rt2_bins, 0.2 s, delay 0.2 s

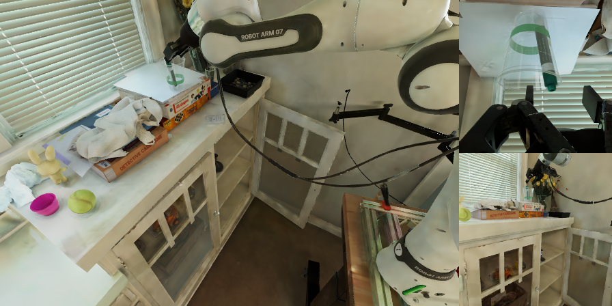R 818 -269 650, 72 -24 -66, 31 95 -1, 57. Camera 427 396 932, 21 -69 -69, -96 -29 0

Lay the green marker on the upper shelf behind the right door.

0 132 127 127 128 128 128 91
